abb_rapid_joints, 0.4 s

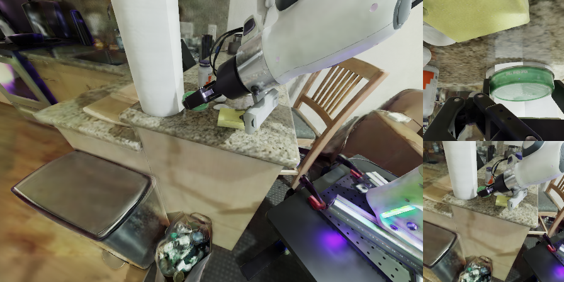R joints 6 2 38 -135 -116 162 126, 437 424 56, 72 32 -61, -42 91 -1, 71. Camera 97 570 238, 64 -38 -66, -47 -88 6
MoveAbsJ [5.9,2.3,37.9,-134.6,-116.1,162.4,126.1], vmax, fine, tool0;
g_MoveTo 71.0;

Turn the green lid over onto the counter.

MoveAbsJ [5.5,3.2,38.2,-134.2,-115.6,162.4,125.5], vmax, fine, tool0;
g_MoveTo 30.9;
